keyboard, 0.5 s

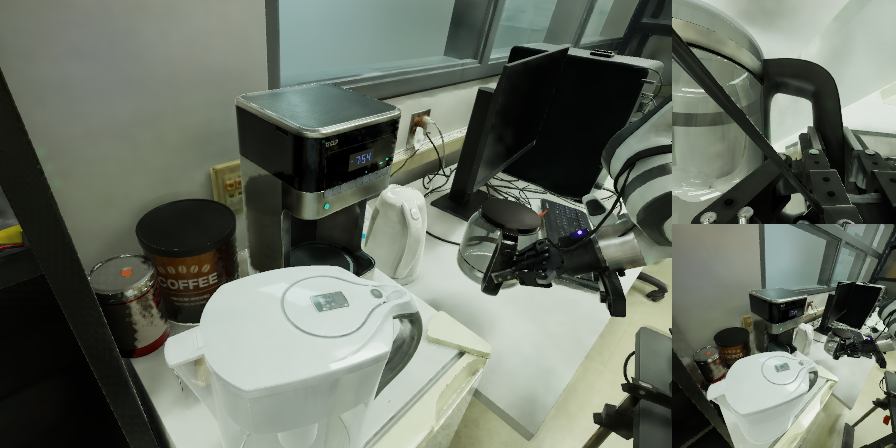R 348 452 540, -72 64 28, -39 -5 -92, 18. Camera 660, 4 56 83, 100 -7 0

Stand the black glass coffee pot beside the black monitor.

> d29 f34 w59 k1 e9 x18
